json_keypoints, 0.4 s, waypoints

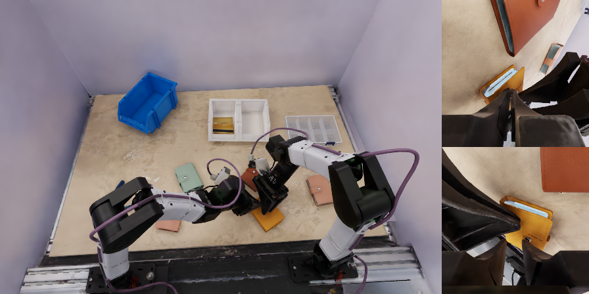R 182 -155 46, -31 45 -84, 41 -73 -54, 25. L 205 -126 33, 38 -65 -66, 35 -56 75, 0. Camera -90 3 864, 54 -2 -84, -5 -100 -1
{"right": {"points": [218.5, -208.1, 147.0, 172.3, -138.0, 58.4, 190.8, -171.0, 34.1]}, "left": {"points": [159.6, -48.9, 112.9, 208.7, -132.0, 40.9, 201.7, -120.7, 25.9]}}

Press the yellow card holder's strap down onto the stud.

{"right": {"points": [224.7, -207.8, 141.2, 181.4, -139.8, 49.6, 200.1, -173.3, 26.8]}, "left": {"points": [158.7, -48.7, 111.0, 207.3, -130.4, 37.0, 200.2, -118.8, 22.3]}}
